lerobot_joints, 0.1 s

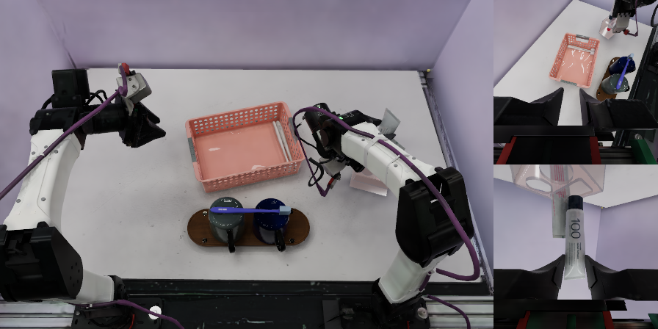R joints 23 98 75 -57 55 -104, 376 -315 200, 42 -71 -57, 85 52 -2, 44. L joints 5 82 77 -42 57 42, 351 203 265, 43 -80 -41, -88 -47 0, 34. Camera -167 0 952, 52 1 -86, 0 -100 -1
{"right_j1.pos": 22.6, "right_j2.pos": 98.4, "right_j3.pos": 74.9, "right_j4.pos": -56.8, "right_j5.pos": 54.9, "right_j6.pos": -103.8, "right_grip.pos": 51, "left_j1.pos": 4.6, "left_j2.pos": 82.4, "left_j3.pos": 77.0, "left_j4.pos": -42.3, "left_j5.pos": 56.7, "left_j6.pos": 42.4, "left_grip.pos": 39}

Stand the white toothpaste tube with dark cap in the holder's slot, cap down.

{"right_j1.pos": 22.6, "right_j2.pos": 98.2, "right_j3.pos": 73.8, "right_j4.pos": -55.2, "right_j5.pos": 54.9, "right_j6.pos": -103.9, "right_grip.pos": 0, "left_j1.pos": 4.6, "left_j2.pos": 82.4, "left_j3.pos": 77.0, "left_j4.pos": -42.3, "left_j5.pos": 56.7, "left_j6.pos": 42.4, "left_grip.pos": 39}
